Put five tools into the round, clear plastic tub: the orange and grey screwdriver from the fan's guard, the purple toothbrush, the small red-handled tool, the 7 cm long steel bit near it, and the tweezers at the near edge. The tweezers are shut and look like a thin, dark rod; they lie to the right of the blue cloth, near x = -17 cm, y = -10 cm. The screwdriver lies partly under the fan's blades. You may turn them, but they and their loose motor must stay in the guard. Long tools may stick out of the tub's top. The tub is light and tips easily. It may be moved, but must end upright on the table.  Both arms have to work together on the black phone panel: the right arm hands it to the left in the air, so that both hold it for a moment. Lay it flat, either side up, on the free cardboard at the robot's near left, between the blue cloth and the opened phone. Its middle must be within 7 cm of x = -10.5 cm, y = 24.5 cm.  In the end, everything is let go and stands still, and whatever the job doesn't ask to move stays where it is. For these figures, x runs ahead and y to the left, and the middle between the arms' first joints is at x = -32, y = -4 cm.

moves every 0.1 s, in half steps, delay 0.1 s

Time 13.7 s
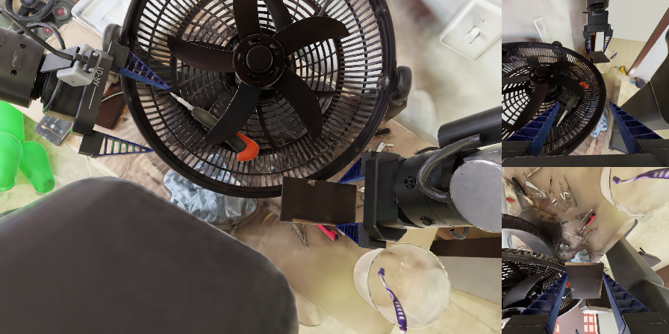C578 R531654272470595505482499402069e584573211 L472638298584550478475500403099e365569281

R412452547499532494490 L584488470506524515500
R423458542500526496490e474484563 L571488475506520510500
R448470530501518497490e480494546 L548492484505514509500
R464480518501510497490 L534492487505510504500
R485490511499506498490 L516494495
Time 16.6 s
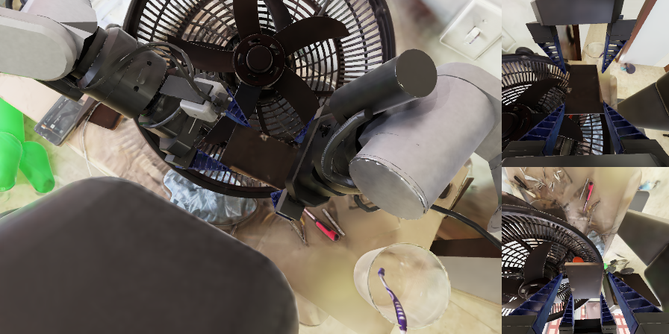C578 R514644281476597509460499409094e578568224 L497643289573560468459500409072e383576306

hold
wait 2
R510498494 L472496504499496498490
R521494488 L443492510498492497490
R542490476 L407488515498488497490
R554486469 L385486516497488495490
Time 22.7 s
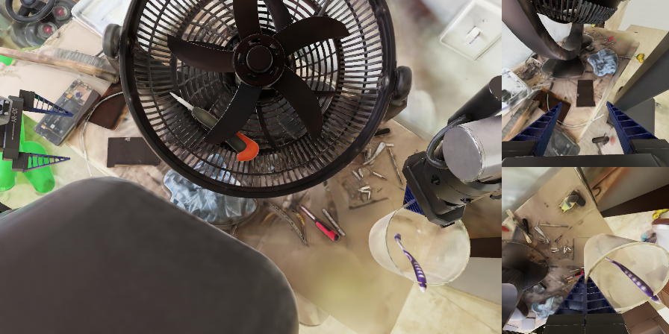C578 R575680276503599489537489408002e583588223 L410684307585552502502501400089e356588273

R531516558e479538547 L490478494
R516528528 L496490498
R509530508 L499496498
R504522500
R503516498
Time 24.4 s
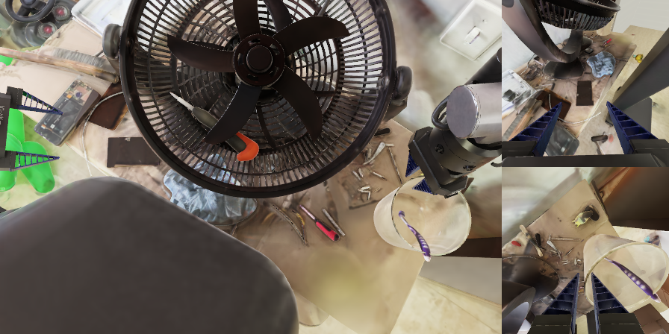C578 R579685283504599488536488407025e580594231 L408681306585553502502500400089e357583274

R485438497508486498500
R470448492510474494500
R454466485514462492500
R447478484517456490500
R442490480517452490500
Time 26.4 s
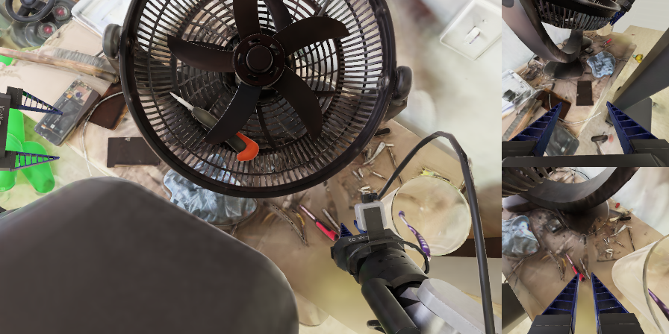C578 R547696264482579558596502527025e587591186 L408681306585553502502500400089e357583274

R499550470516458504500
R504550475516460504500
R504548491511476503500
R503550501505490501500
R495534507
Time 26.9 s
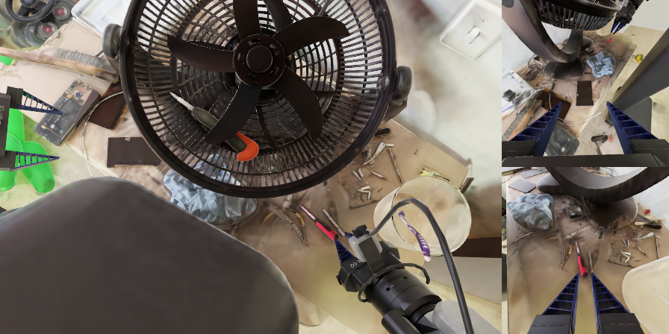C578 R546708260463571560585500553025e586599182 L408681306585553502502500400089e357583274

R499526505
R498512504
hold
hold
hold
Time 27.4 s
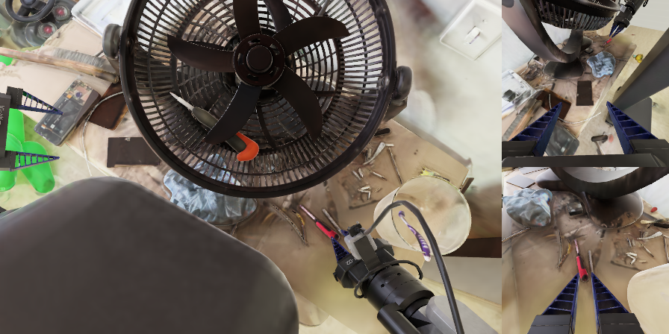C578 R546711261463571560584499554025e585604183 L408681306585553502502500400089e357583274

R495508503
R489514504500498500500
R490522503
R498528501
R502524499
R500514500
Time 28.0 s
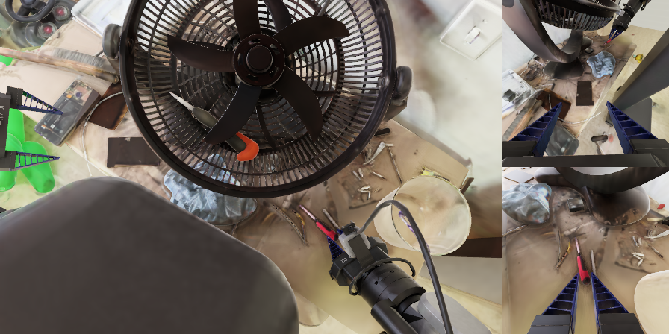C578 R544716261462571559584499554025e584608184 L408681306585553502502500400089e357583274

R500504500500500500475
R497500499500498500475
R499500498500498500484
R500498500500500500484
R500498500500500500484
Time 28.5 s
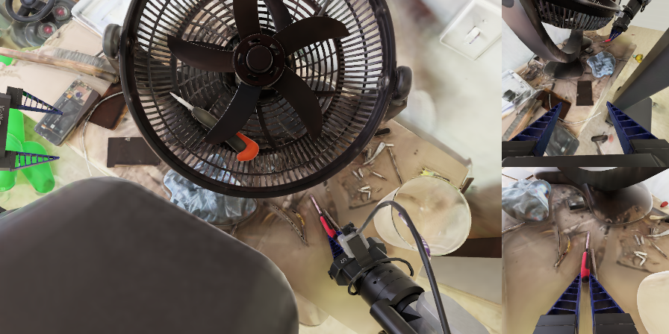C578 R544717261462571559584499555017e585608185 L408681306585553502502500400089e357583274

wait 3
R504480495
R506460490
R506446490494504497490
R503442489488508495490
R501446495487508494490
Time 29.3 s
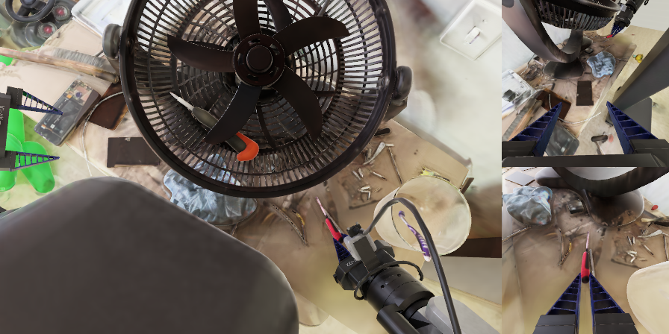C578 R546707259465574557585500552017e586598185 L408681306585553502502500400089e357583274

R502454496487506494490
R504456500487506494490
R510458501488506491490
R515454503488506491490
R519450505486506492490
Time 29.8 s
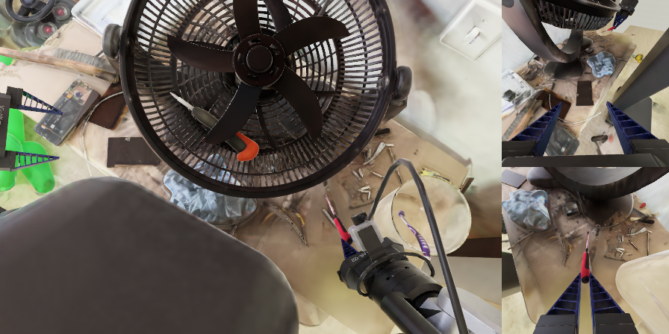C578 R548696258474583549589500546017e586582190 L408681306585553502502500400089e357583274

R536430509478510490490
R546412515471512487490
R560392520465512483490
R567382528465512483490
R576384535465514483490e499484542
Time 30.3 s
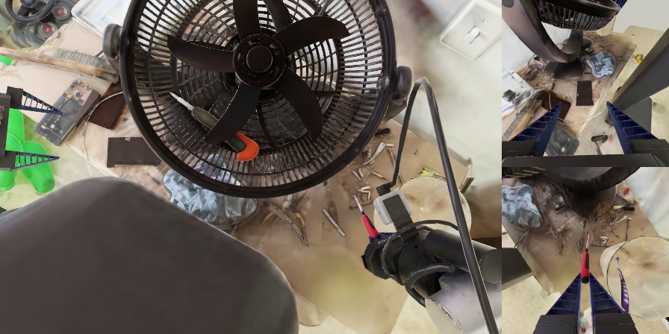C578 R561676260488596526593502536017e584573193 L408681306585553502502500400089e357583274

R577392534463514484490e500492564
R577412529461516485490
R580426525460516486490
R567454516463514489490
R556476513470512488490
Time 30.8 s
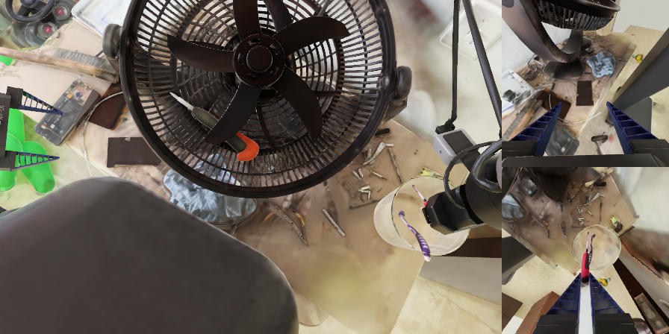C578 R579656265501600491597501524017e583570210 L408681306585553502502500400089e357583274

R537492504479508491490
R524496505486506496490
R512498500492502498490
hold
hold
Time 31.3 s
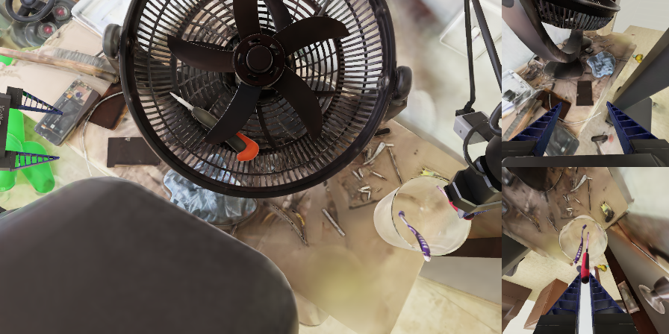C578 R585655265505598479598499520017e580571222 L408681306585553502502500400089e357583274

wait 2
R495530499
R490560499
R491600496
R498624497
R498634492e508580518
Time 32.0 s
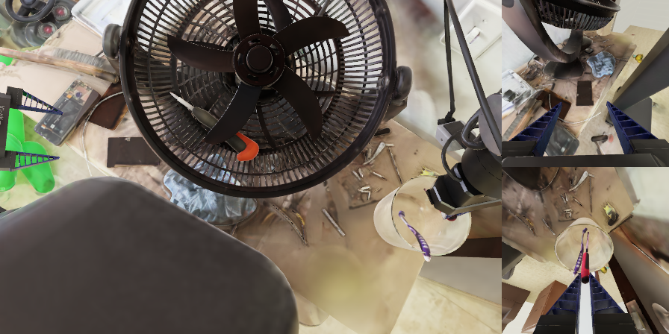C578 R584673266505598480598499521017e581578224 L408681306585553502502500400089e357583274

R499632494e506588518
R495604499
R497574499
R502544499
R501528497
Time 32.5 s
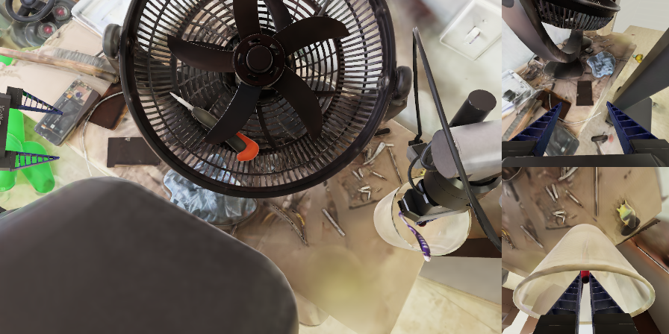C578 R584696265505598479598499520017e581592228 L408681306585553502502500400089e357583274

R501510502500502500514
R500502500501500502512
R500500500501500502510
hold
hold
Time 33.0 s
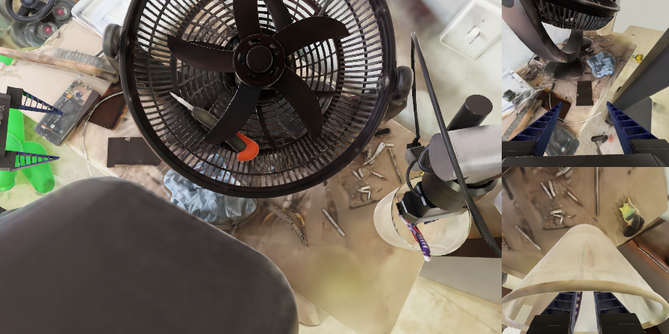C578 R584697265505598479598499520027e581593229 L408681306585553502502500400089e357583274

hold
hold
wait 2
R500468500
R500438500
R500400504
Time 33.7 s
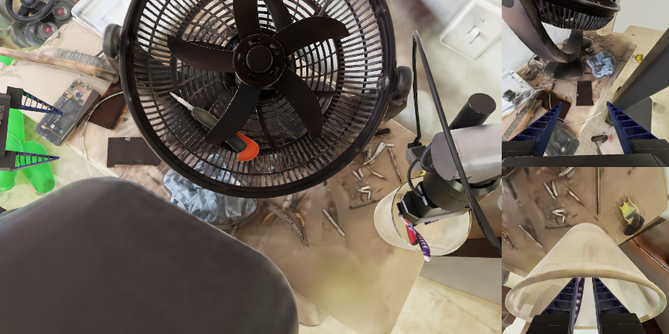C578 R584692265504598479598500520027e582590226 L408681306585553502502500400089e357583274

R497378502
R472412495517498502500
R445456485532498503500e525466407
R423482471536494507500e520478391
R414486471538492510500
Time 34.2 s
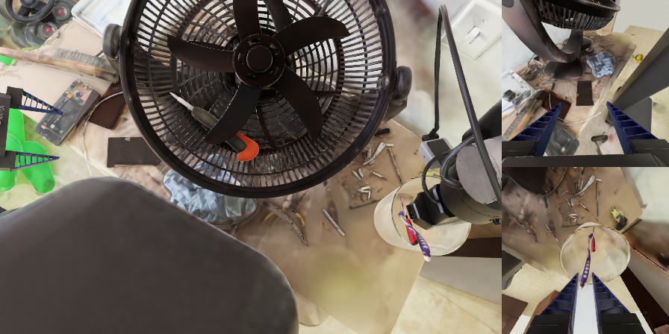C578 R575674263502600497598498520027e585579209 L408681306585553502502500400089e357583274

R411500466541492511500
R409512467546492512500
R420544470547492517500
R437572474545492518500
R455582475535496517500
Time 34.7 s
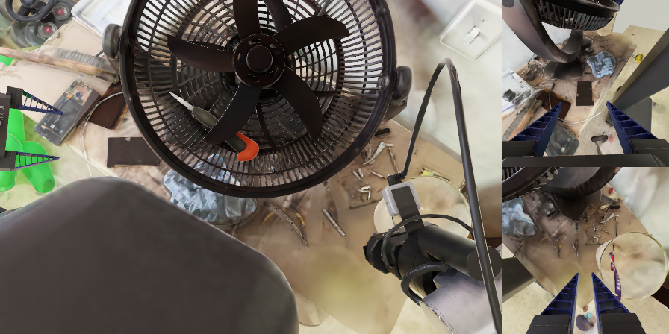C578 R556680260491591541596498526027e585577186 L408681306585553502502500400089e357583274

R465578476530496515500
R479568484525496511500
R483562487522496510500
R486556492519496510500
R488554495518496508500e498566476
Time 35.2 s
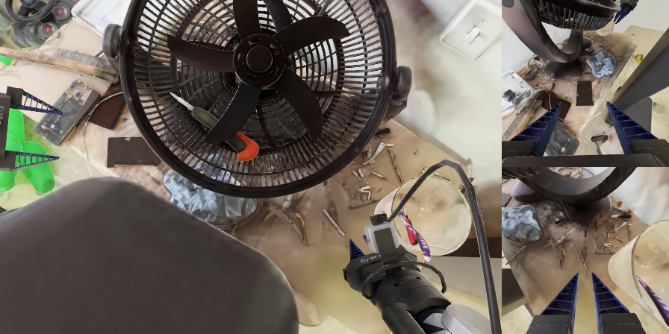C578 R551694258481578560596501530027e584586179 L408681306585553502502500400089e357583274

R495552499517496506500e494570469
R502546503516498504500
R507544508515496503500
R509544511516496504500
R509548511511498503500
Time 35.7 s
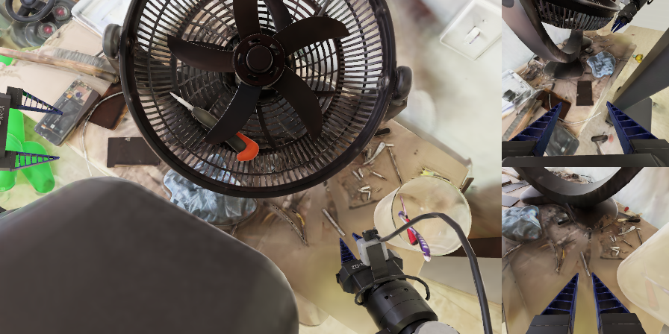C578 R549706260473566570593500536027e582603173 L408681306585553502502500400089e357583274

R509550511
R503536512
R499526510
R499514505
R498504501
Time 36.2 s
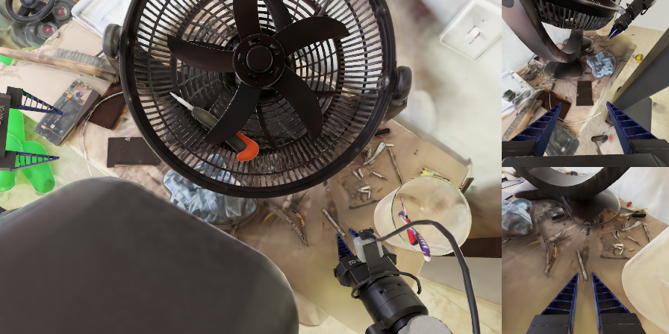C578 R550714262474565571594500535027e578614170 L408681306585553502502500400089e357583274

hold
hold
R500504500
R500510500
R500514500
R500510500
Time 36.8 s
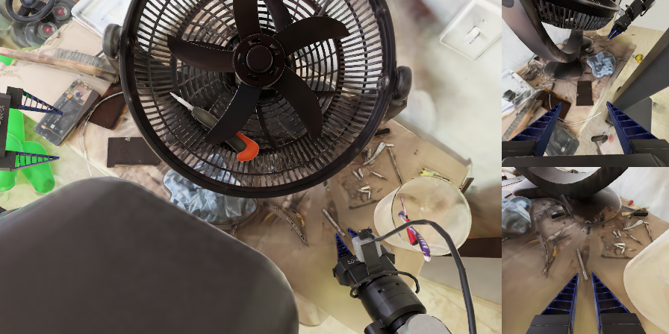C578 R550716262474565571594500535027e577616170 L408681306585553502502500400089e357583274

R500508500
R500510500
R500510500
R502508499
R502508499
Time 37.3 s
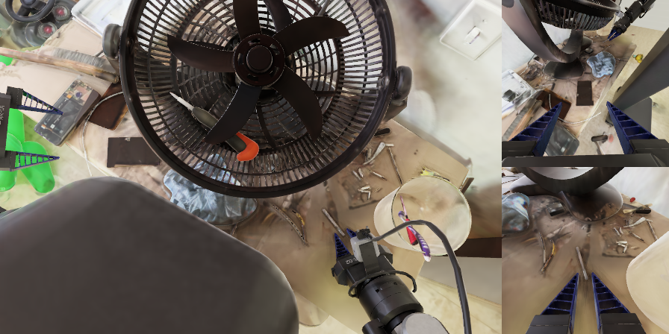C578 R550718263473565571594500535027e576618170 L408681306585553502502500400089e357583274

R500500500
R500500500
hold
hold
R502500499500500500472
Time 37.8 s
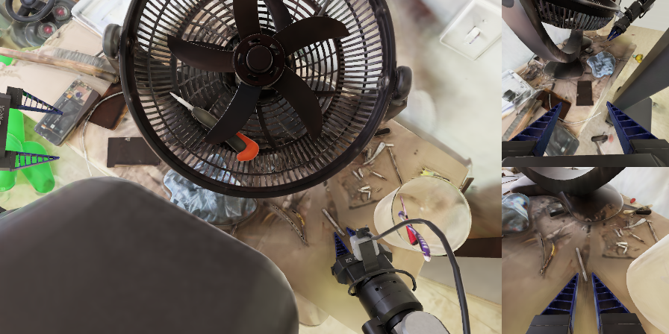C578 R550718263473565571594500535027e577618171 L408681306585553502502500400089e357583274

R502500499500500500472
R502500499500500500485
hold
hold
hold
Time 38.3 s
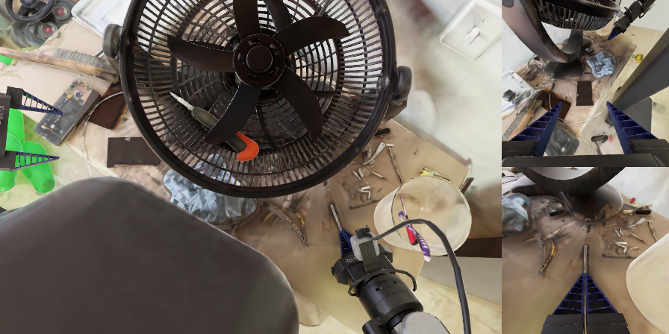C578 R550718263473565571594500535004e577616171 L408681306585553502502500400089e357583274

R500482493
R498464485
R497444483495502499496
R494434482489504497496
R493438488487502494496
R490448490488500495496
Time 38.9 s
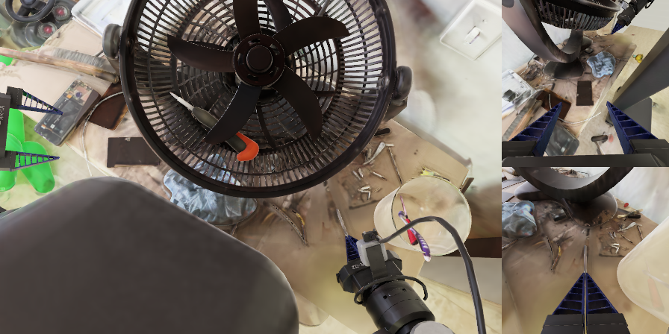C578 R550705259477570567595499533004e582601174 L408681306585553502502500400089e357583274

R495454496488498495496
R500456500488500495496
R505456504487500494496
R506456506488498495496
R509456508488498495496
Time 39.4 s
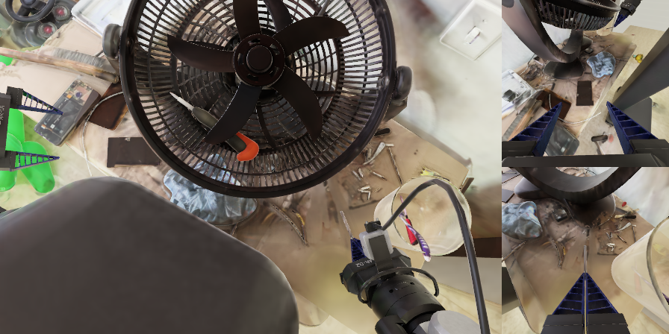C578 R551695258480579558594500533004e585585181 L408681306585553502502500400089e357583274

R512456509487498494496
R514452513487498494496
R518446515484498493496e493474492
R530430520478496490496e495478499
R536416526472494488496
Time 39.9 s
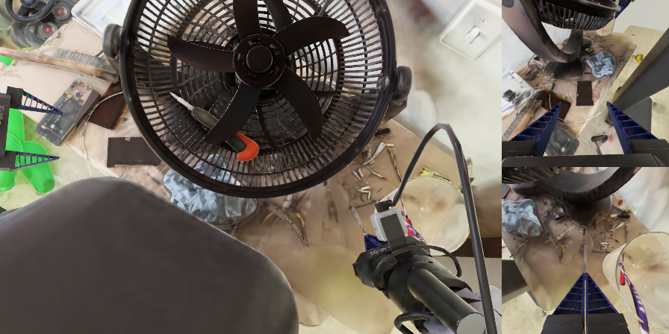C578 R556683259484589543594500534004e584576185 L408681306585553502502500400089e357583274

R556402537466494485496
R568400546463494484496
R579418544461494481496
R583438540460496479496
R571466531465498483496e498516600
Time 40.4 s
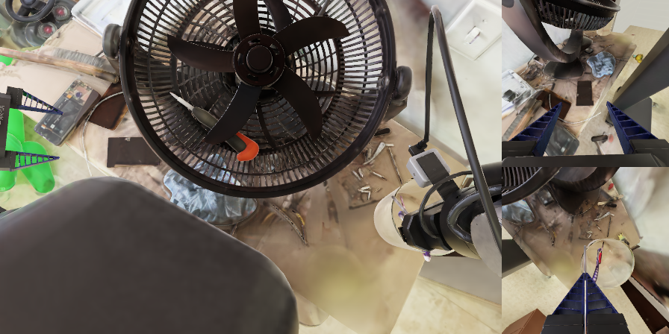C578 R573664266497600507592500539004e585573200 L408681306585553502502500400089e357583274

R561484525471500487496e495522586
R540498514479500491496
R526498508487500494496
R514498504494500497496
R505500501
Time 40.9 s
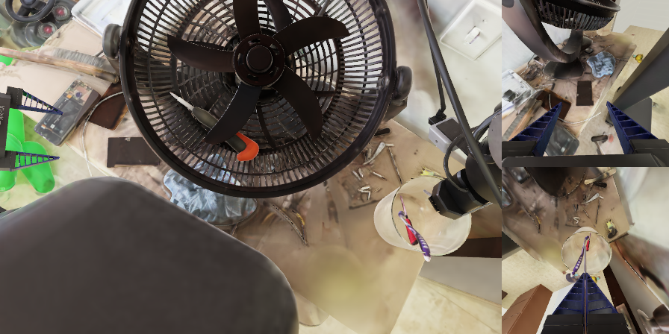C578 R582662269504599491592500540004e583576216 L408681306585553502502500400089e357583274

hold
hold
hold
R501526502
R504552502
R502592499
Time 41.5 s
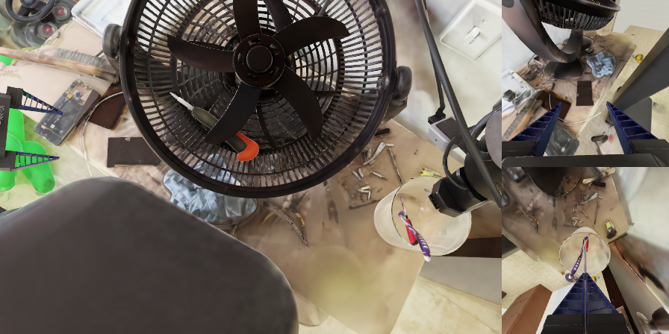C578 R583666270505599491592499540004e583579218 L408681306585553502502500400089e357583274

R501616497
R498624492
R499618494
R500590496e498558513
R500564496e499548505
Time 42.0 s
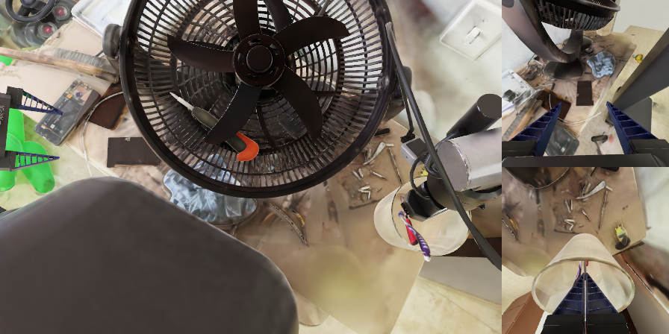C578 R583694270505599491591499540004e583590223 L408681306585553502502500400089e357583274

R498536501
R498522501
R501508502500500500514
R500502500500500500512
R499500498500500500509
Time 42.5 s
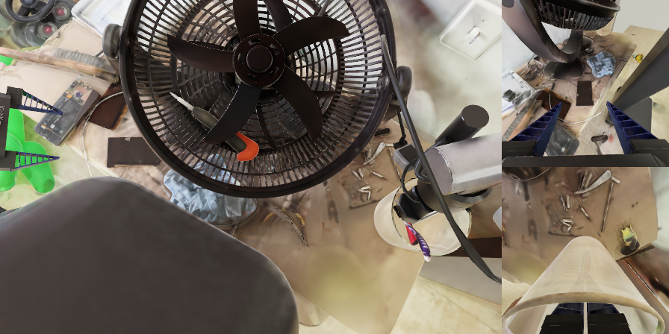C578 R583699270505599490592500540015e583596224 L408681306585553502502500400089e357583274

hold
hold
hold
hold
hold
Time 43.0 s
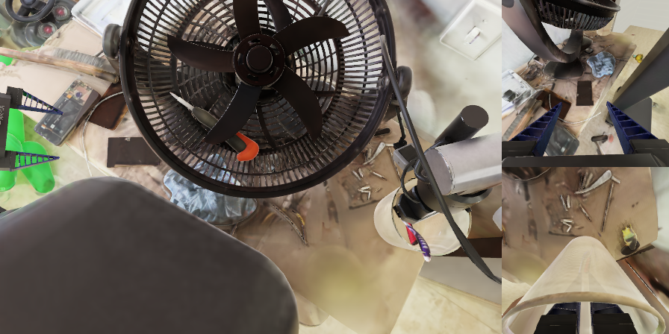C578 R583699270505599490592500540015e583595223 L408681306585553502502500400089e357583274

hold
R500472500
R500442500
R500402507
R499380505
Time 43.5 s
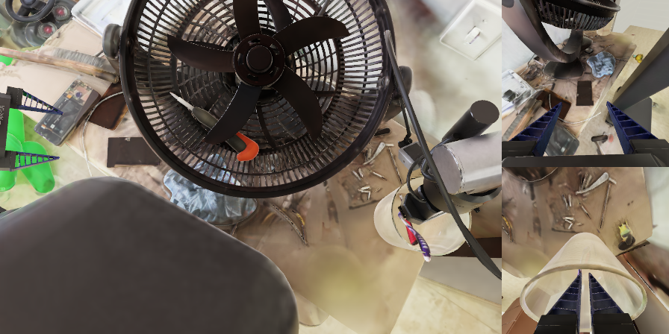C578 R583689269504599489592500539015e584590220 L408681306585553502502500400089e357583274

R462402506515496503527
R424434505526492508527
R390464497531488514540e513482427
R376478498538488517540e510492425
R369504490537486525540
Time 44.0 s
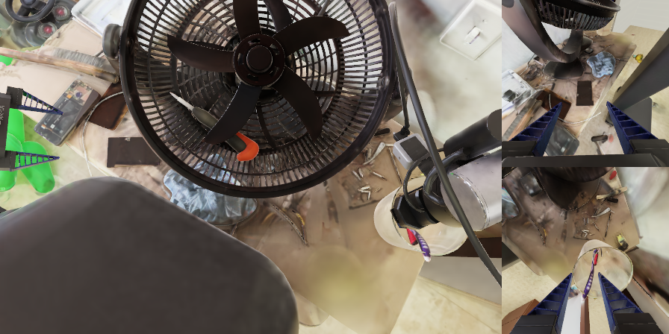C578 R564673270496599513590498543071e586582207 L408681306585553502502500400089e357583274

R370520488537486527529
R381546481534490527515
R386564476531490526505
R395572471527494523500
R402572471528496521500
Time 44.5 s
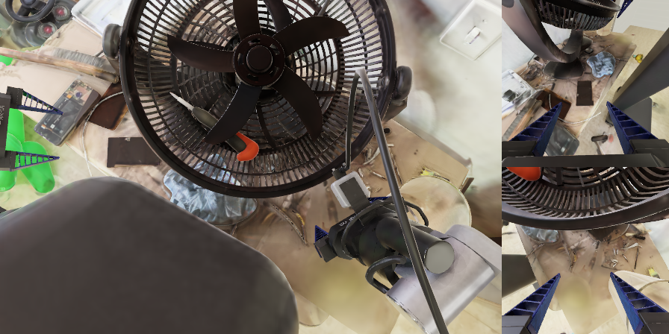C578 R536684268475587543586500550099e587589193 L408681306585553502502500400089e357583274

R405566472524496518500
R404564470523498516500e486612460
R396560472522502515500e471632450
R394560473518506515500
R393562479514508513500
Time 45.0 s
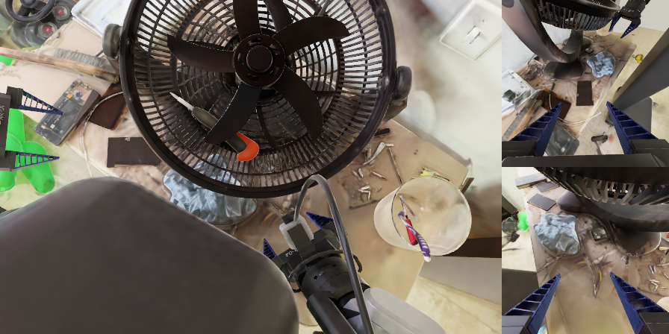C578 R511698263464570561586499552099e582614185 L408681306585553502502500400089e357583274

R392566482513508511500
R424562493508506507500
R461560500
R485542506
R492528507e480520493
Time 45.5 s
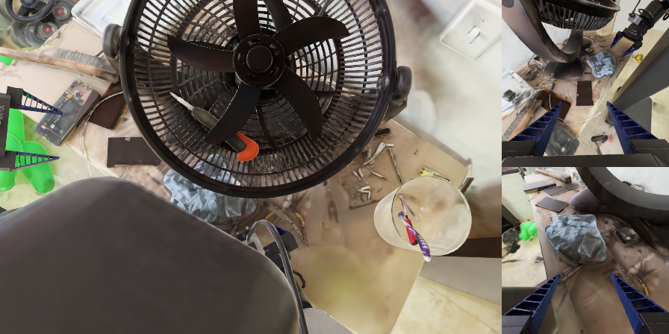C578 R495712262464565567588499548099e568636178 L408681306585553502502500400089e357583274

R498514504e488510491
R501506502
hold
hold
hold
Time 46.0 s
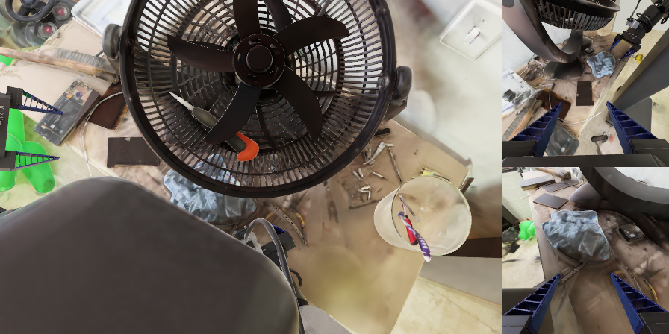C578 R495714262464565567588499548099e566638177 L408681306585553502502500400089e357583274

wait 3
R495508503501498502500
R490516503501494502500
R506518494500496500495
R518514487500498500495
R530508480499500498486
R535504480499500498489
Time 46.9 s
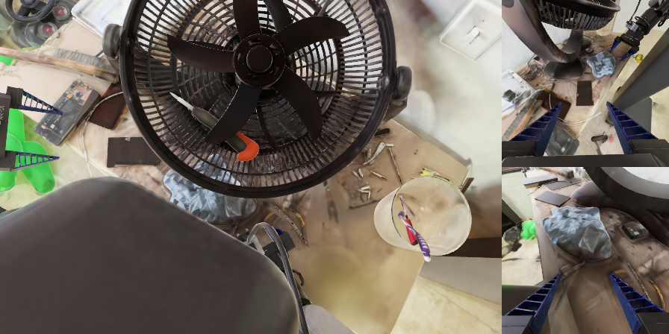C578 R496717261461564566586500551090e567637176 L408681306585553502502500400089e357583274

R532502479499500498484
R527502482500500500489
R526502485500502500484
R529502486499502498489
R527502487499500498484
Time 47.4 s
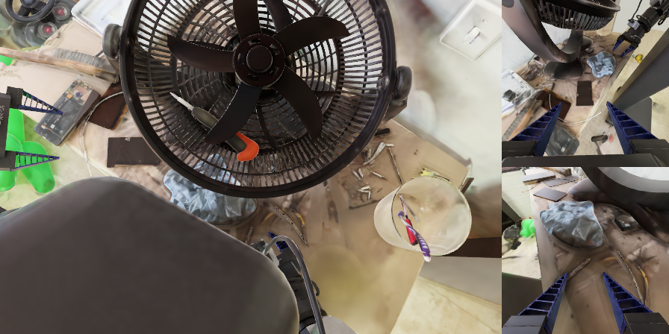C578 R503717256462564567586499550065e569632172 L408681306585553502502500400089e357583274

R526500489500500500489
R526500489500502500484
R527500487499502498489
R513498474497508499484
R500494468498512501489
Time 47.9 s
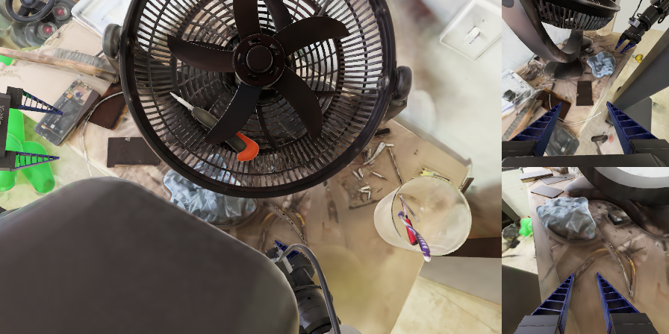C578 R509717253463564567587499549041e569628168 L408681306585553502502500400089e357583274

R490492467499512503494
R495494484500506500500
R497496488500504500490
R497494488500506500490
R494494485498506501494
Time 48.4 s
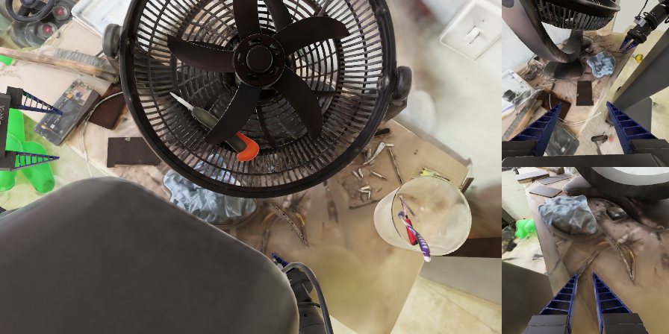C578 R507716247467564569590499543026e564627160 L408681306585553502502500400089e357583274

R495494487500506500500
R496496489e477498472
R496498489500506500500
R498494489501506502500
R498496492
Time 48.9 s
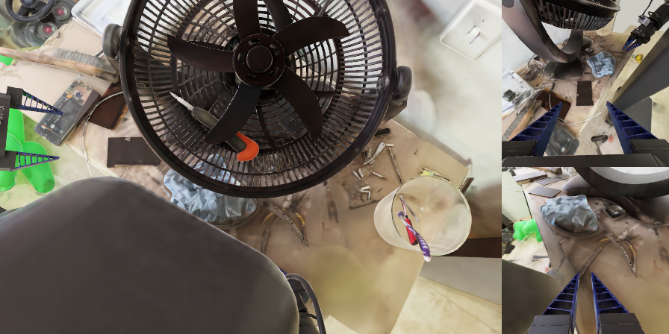C578 R506715244470564571592499539025e560626154 L408681306585553502502500400089e357583274

hold
hold
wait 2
R506496503500510500500
R512492505500518500500
R521492509498530501517
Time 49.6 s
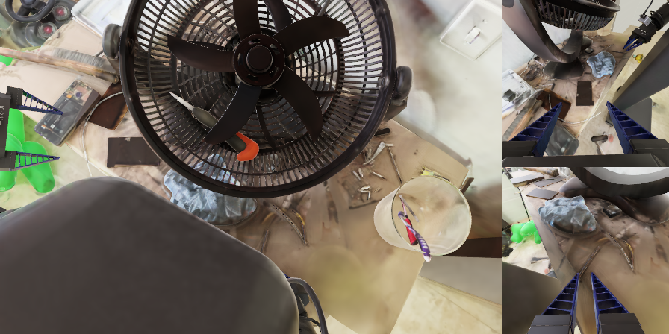C578 R507714245475564573594499533025e555627151 L408681306585553502502500400089e357583274

R529494511498540501517
R527500510500538500540
R522508506500530500536
R517510502498520501536
R512508500497514499518
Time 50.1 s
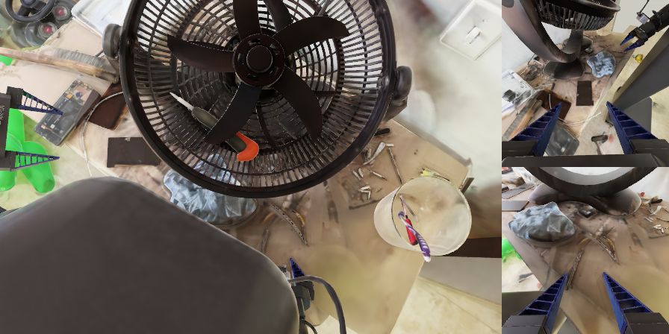C578 R513714247495564577600500506082e542629145 L408681306585553502502500400089e357583274

R507506500499506498508
R502504499
hold
hold
R499512498
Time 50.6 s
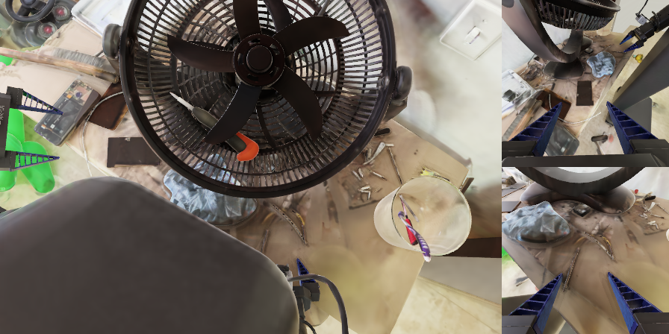C578 R514714247498564577600500503089e540630144 L408681306585553502502500400089e357583274

R499522498
R505518497500498500491
R511510498500498500491
R511504498500496500481
R505502497500494500485
